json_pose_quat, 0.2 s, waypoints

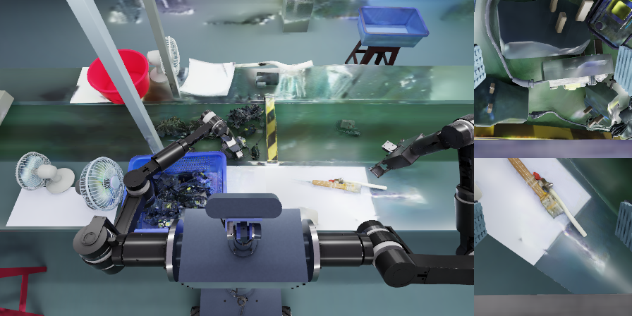R 307 -490 433, 32 -3 -95, 63 -74 23, 84. L 598 18 64, 33 -18 -93, 87 44 22, 84. Camera -140 7 1266, 49 1 -87, 0 -100 -1
{"right": {"position": [0.307, -0.490, 0.433], "rotation": [0.071, 0.921, 0.355, 0.146], "gripper": 0.084}, "left": {"position": [0.598, 0.018, 0.064], "rotation": [0.191, 0.527, 0.828, 0.014], "gripper": 0.084}}

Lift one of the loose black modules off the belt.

{"left": {"position": [0.599, 0.017, 0.062]}}
